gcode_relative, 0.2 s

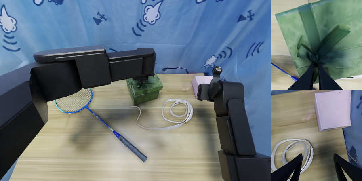R 497 -298 146, 41 -13 -90, -20 -98 5, 60. L 577 4 154, 6 7 -100, 6 -100 -6, 8. Base. Camera 218 23 636, 53 1 -85, 0 -100 -1

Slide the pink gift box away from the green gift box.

T1 G91 G1 X0.0 Y0.0 Z0.0 A0.0 B0.0 C0.0 S59.5
T2 G91 G1 X1.0 Y-1.7 Z0.3 A0.0 B0.0 C0.0 S3.9
